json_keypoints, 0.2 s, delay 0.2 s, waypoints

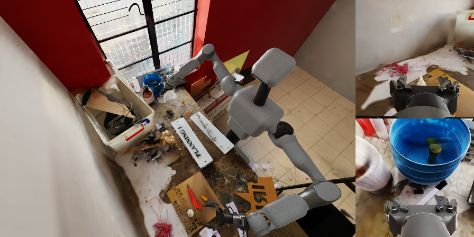R 374 -671 53, 16 -41 -90, -93 -38 0, 88. L 653 326 149, 71 -57 -42, -63 -78 0, 88. Camera 762 227 1193, -27 -44 -86, -85 53 0
{"right": {"points": [354.2, -622.7, 161.0, 423.9, -651.1, 52.9, 323.5, -691.9, 53.2]}, "left": {"points": [568.3, 394.1, 199.7, 619.3, 283.9, 148.8, 686.8, 368.2, 148.6]}}

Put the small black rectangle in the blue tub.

{"right": {"points": [354.7, -629.1, 150.5, 406.5, -665.3, 43.0, 344.0, -691.5, 43.1]}, "left": {"points": [569.5, 396.1, 199.9, 618.6, 284.5, 149.7, 688.1, 369.0, 149.0]}}
